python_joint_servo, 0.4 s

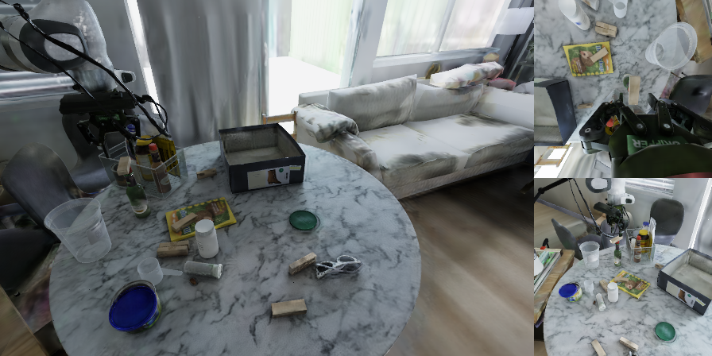R joints 9 -3 6 -131 0 129 -40, 494 134 225, -1 0 -100, -81 59 1, 58. Camera 216 -545 561, 67 48 -56, 58 -82 0
arm.servo_j([0.164, -0.044, 0.099, -2.282, 0.006, 2.258, -0.693])
arm.gripper.move(0.058)

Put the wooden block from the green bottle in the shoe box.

arm.servo_j([0.164, -0.023, 0.099, -2.321, -0.003, 2.324, -0.686])
